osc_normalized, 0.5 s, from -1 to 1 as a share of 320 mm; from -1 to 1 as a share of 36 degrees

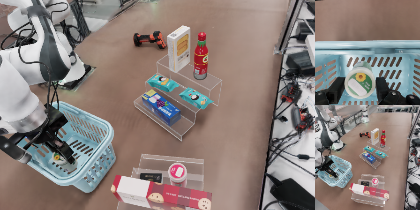R 395 -444 148, -2 -1 -100, -99 10 2, 53. Camera 883 -598 734, -36 57 -74, 90 41 -12

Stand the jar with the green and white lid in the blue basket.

[0.007, -0.004, -0.143, -0.008, 0.001, 0.010, 0.59]
